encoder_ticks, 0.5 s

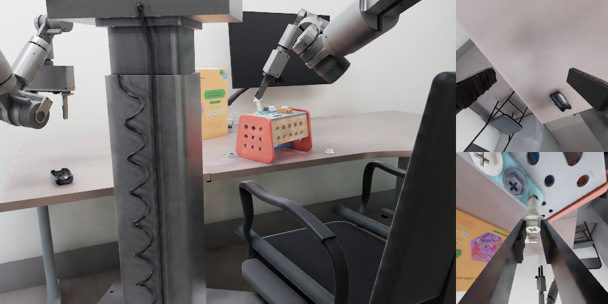R joints 157 -95 -54 -44 -15 106 82, 614 -143 222, -6 46 -89, -99 -17 -2, 18. L joints 56 72 -87 -105 -13 142 -21, 411 549 170, -2 2 -100, 4 -100 -2, 96. Camera -810 -273 369, 96 16 -24, 17 -99 -1
3830,965,1430,1550,1877,3258,2985,18,2682,2866,1057,848,1896,3665,1804,96

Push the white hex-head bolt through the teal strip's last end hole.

3827,966,1427,1554,1875,3251,2985,0,2682,2866,1057,848,1896,3665,1804,96
